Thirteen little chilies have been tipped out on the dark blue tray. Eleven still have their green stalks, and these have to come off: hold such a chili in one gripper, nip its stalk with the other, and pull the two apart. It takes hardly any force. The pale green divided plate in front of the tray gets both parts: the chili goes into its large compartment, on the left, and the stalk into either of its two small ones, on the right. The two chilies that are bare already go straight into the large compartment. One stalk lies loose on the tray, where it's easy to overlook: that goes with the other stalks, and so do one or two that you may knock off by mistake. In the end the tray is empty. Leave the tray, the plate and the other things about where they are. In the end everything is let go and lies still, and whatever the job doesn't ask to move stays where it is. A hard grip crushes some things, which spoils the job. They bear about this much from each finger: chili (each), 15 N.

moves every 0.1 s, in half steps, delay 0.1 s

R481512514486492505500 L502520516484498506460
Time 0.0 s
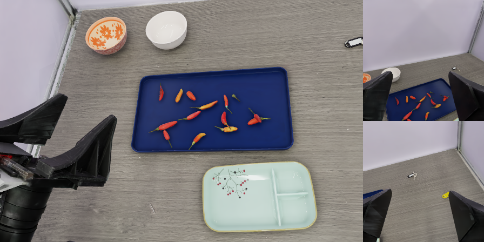C560 R581603294523495597596521479088 L445588309544468584588494452088

R464522526475484512500 L501540530469494509460
R444534540465480515500 L502556544457492512460
R432538547464478518500 L499556548457490514479
R432534541471480517500 L496540539467490511484
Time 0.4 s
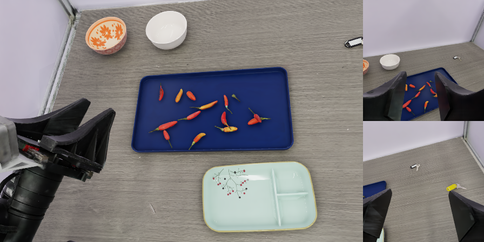C560 R573608299512511599596522485088 L446598315543488589589489455035

R441530538476488518500 L492536537471490511494
R448522539478492518500 L492532537473490511500
R445514537480490518500 L493522535477490510500
R440516542478488518460 L494524539475490510500
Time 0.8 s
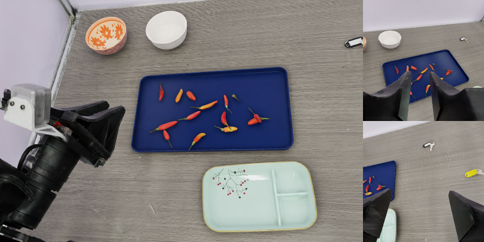C560 R565617305505529596596525488088 L447609322541509591591485460030

R432516545478484522460 L492526541475490512500
R430510543482484522460 L492518539477490510500
R424510546482482524478 L494522543477490512500
R420506548484482524483 L494522543477490512500
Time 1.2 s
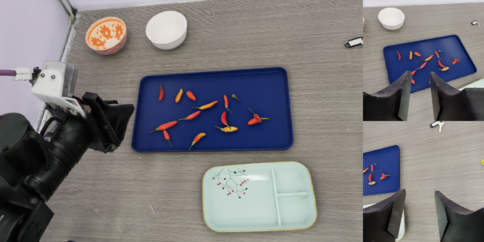C560 R558624310498544590595528488040 L447617327537526589593484466030

R422496548486482525493 L494516543479490510500
R419496552486480525500 L494518545477492510500
R417498552486480525500 L496518547477492510500
R423496552488482525500 L496514545479492510500
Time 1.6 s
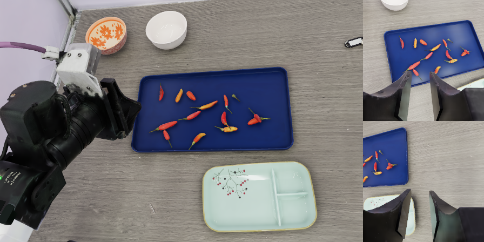C560 R546632317487559580594533491028 L447627334532547582595484472030

R421496554486482525500 L495518547479490510500
R419498556484482526500 L495524549477490510500
R421498554486482525500 L495514547481490508500
R419502556484482526500 L495518551477490508500
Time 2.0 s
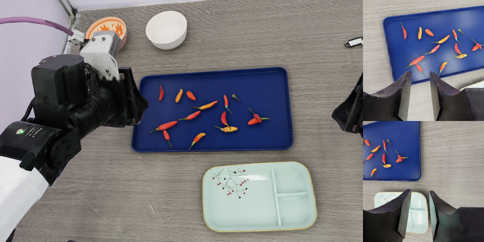C560 R537636323477567570592539493028 L447636339527562574596486477030

R419506554484482526500 L495524551475490508500
R423500556484482524500 L493522551477488508500
R423504556484482524500 L491528551475488510500
R421506554482482524500 L491530549473488511500
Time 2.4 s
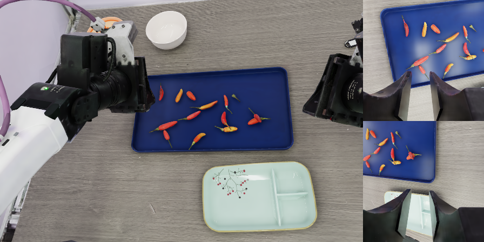C560 R526643330465575557589546494028 L448645346521576561598488482030

R427506551482482522500 L491524549475488510500
R424514550478482522500 L489530549473486509500
R424516546476482522500 L489534547471486511500
R429516539476482520500 L488530545473486511500
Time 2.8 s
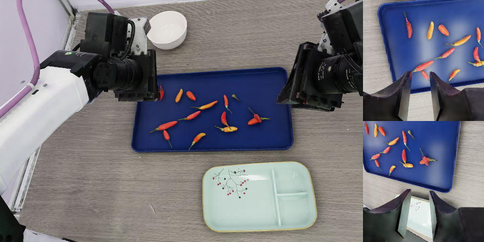C560 R515647339455577545585553495028 L448653353515586548599491486030

R429522535472480521500 L488536545471488511500
R431522531472480519500 L488534539469488511500
R432520529472480519500 L488532537471488511500
R451512513477486514500 L486518525479488508500
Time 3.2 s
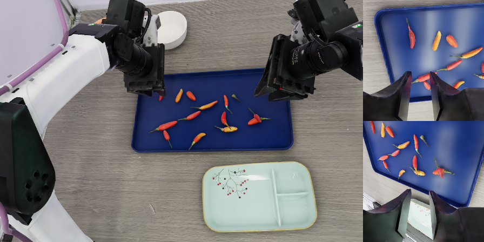C560 R505653347446578532581558494028 L449662361509594534599494491030

R460506506479488514500 L485512515481490508500
R464500502481488512500 L483504514485490508500
R463498510485488512500 L486502521487492507500
R465504507485490510500 L486506517487492507500
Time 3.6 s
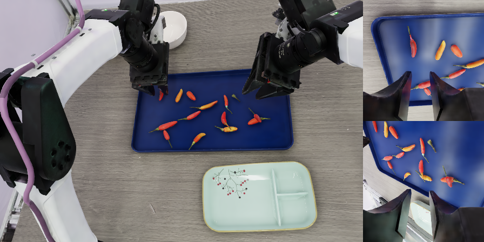C560 R500655350442578523579561493028 L449666363505597525600496493030

R472506497485490508500 L485504512487492507500
R473502495487490507500 L485500510491492507500
R473498495489490509500 L485496512492492505500
R474496497491490509500 L485496512492492505500
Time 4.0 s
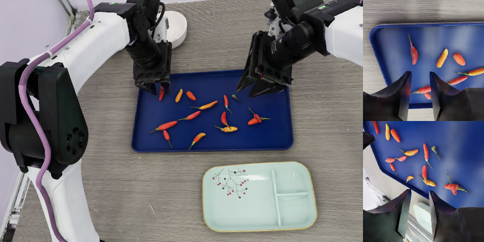C560 R498658352440578518578562491028 L449669364503598519600498494030

R474498497491490509500 L487496513492492505500
R475496494491492507500 L487496511494492505500
R481494492492492505500 L486492505496494504500
R485492487494494505500 L486488503498494504500
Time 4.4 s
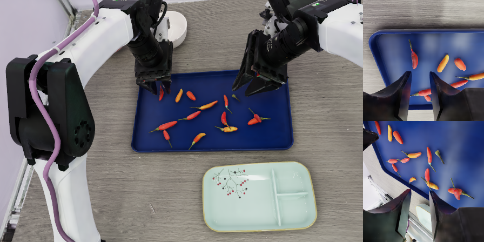C560 R496659353438577515577563491028 L449671366502599516600499495030

R487490487496494504500 L486484505500494504500
R487490489496494504500 L487484507500494504500
R487490489496494504500 L489484509
R489490491498494504500 L489486507
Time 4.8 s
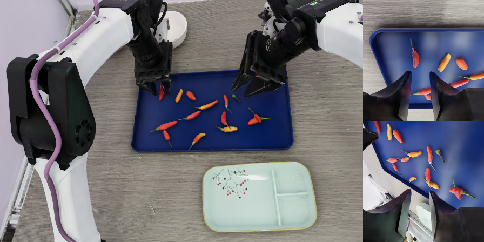C560 R495658352438577513577564490028 L448670366501599516600500496030

R491496493 L492494503
R498500496 L494500497
hold
hold
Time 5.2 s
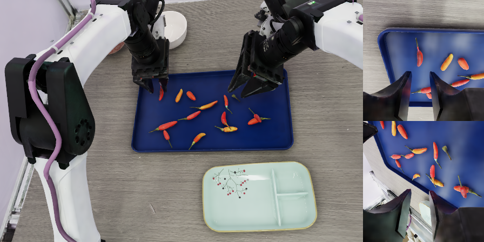C560 R494657351436576511576565491028 L447669366500599515600501498030

hold
hold
hold
hold
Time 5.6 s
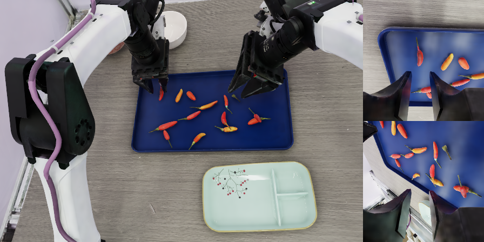C560 R494657351436576511576565492028 L447669366500599515600501498030

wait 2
L499512510
L497522514502498498500
L498524516
L499526514
L501522514
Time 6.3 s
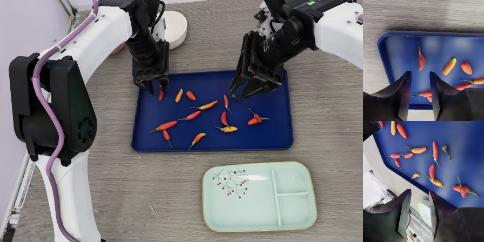C560 R494658351436576511576565492028 L446672367499599514600501499030

L505522510
L505526506
L502532500
L502536496
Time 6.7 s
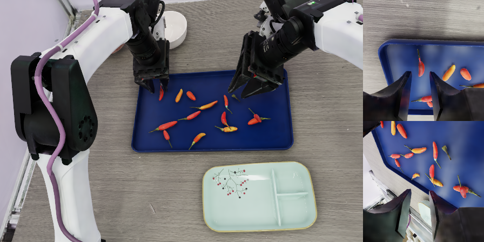C560 R494658351436576511576565492028 L446673369500599517600500499030

L501536492
L501528494
L502520496
L502516496
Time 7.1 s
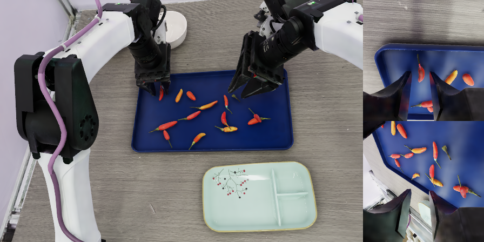C560 R494658351436576511576565492028 L446676369500599516600501499030

L501514494
L501514494
L501514492
L501512494
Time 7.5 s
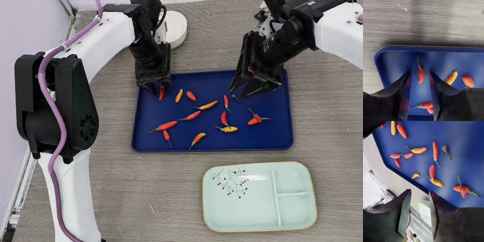C560 R494658351436576511576565492028 L446676369500599516600500499029

L502510496
L502510496
L501510494498500500478
L501510494498500500478
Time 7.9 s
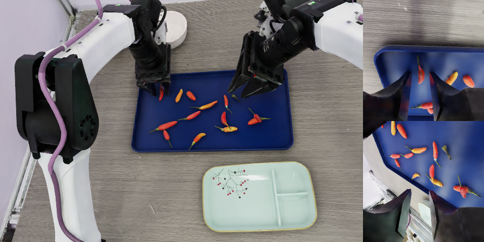C560 R494658351436576511576565492028 L447676369500599517600500499026

L497508494498502502484
L493508493
L493508493
L493508493
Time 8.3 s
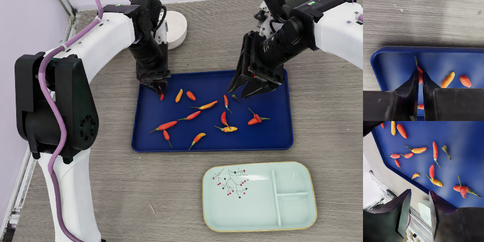C560 R494658351436576511576565492028 L447676369502599517600498499007

L495484492
L497462490
L513436485499502490500
L528410479504502476500
L534404483507502471500
L556406480512502461500
L573424469514500456500
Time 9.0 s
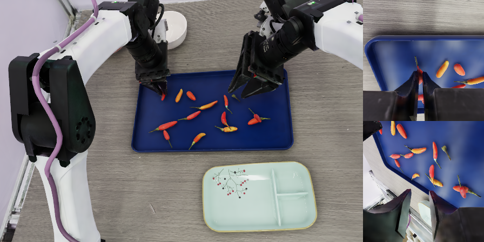C560 R494658351436576511576565492028 L450670366510598517599490499007

L577450464510500459500
L591462469512502455500
L604458478515502450500
L603454484518504454500
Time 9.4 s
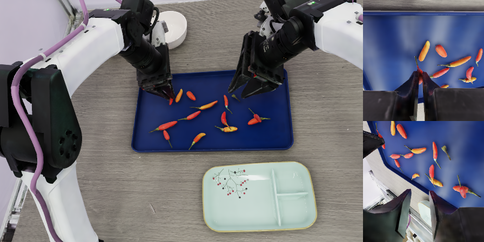C560 R494658351436576511576565492028 L458670359526595516596474502007

L609448483521504452500
L607446490523504452500
L601448488521502452500
L580446498518504462500
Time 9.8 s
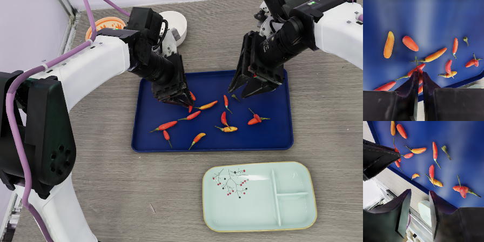C560 R494658351436576511576565492028 L470670353542589520590457501007

R498498500 L573448503519504464500
R496496502 L565450504519504468500
R496494502 L562456496517504470500
R496494502 L560454496515504472500
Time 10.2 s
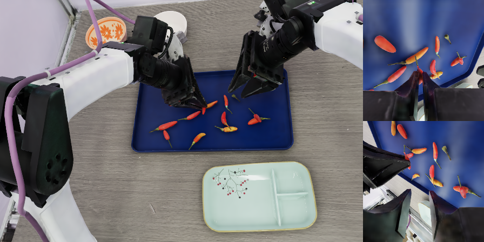C560 R494657352436576512576565492028 L476670352551583523585448501007

R498496498 L556452501516506474500
R498498496 L551450503516506476500
R498500496 L546450502516506478500
R497500494 L544452500514506479500
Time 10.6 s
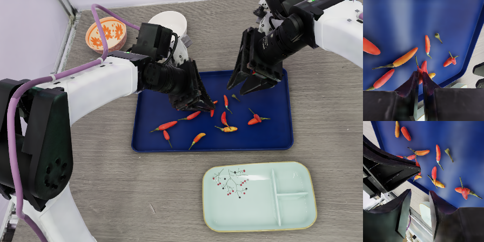C560 R493656353436575513575565493028 L479670351555580524582443500007

R499502494 L544452498514506479500
R499502492494500499500 L540452500514506481500
R499504490494500499500 L534452501513506485500
R501504488494500497500 L530450503513506487500
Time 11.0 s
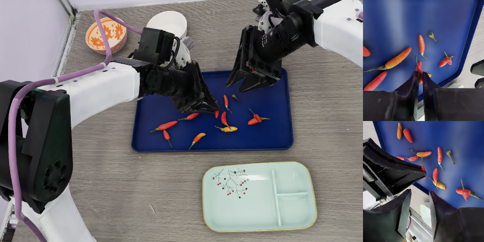C560 R493656354435575514575566494028 L482670350559577525579439501007

R501504488494500497500 L526452503513506489500
R501504488494500497500 L524452504513508489500
R501504488494500499500 L524454502513508489500
R499504490 L522458502511508491500
